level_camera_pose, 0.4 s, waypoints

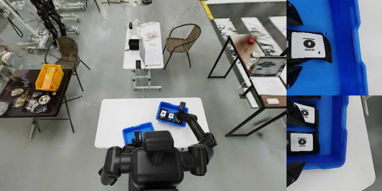R 349 1415 671, 21 88 42, 95 -9 -30, 75. L -87 1520 460, -5 84 54, 100 0 9, 82. Camera 1540, -2 84 54, 100 2 0
R587854418521588542595491470075 L478880365495584554600500509082

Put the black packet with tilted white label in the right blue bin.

R587854418521588542595491470076 L478880366496584555600500509024
